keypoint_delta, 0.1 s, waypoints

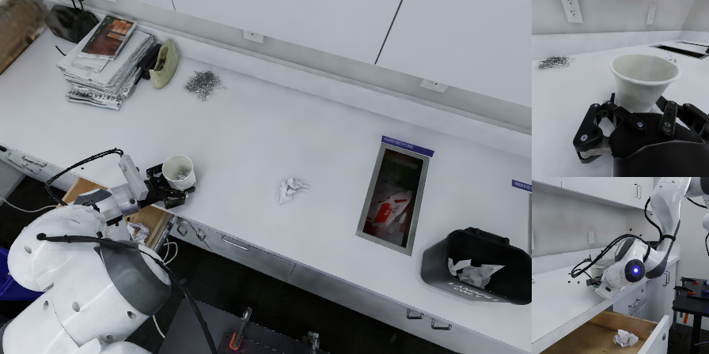R -249 838 402, 78 33 53, 57 -2 -82, 86. Camera 867, 0 90 43, 100 1 0

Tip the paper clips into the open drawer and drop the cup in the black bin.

R507504503496501498492506514
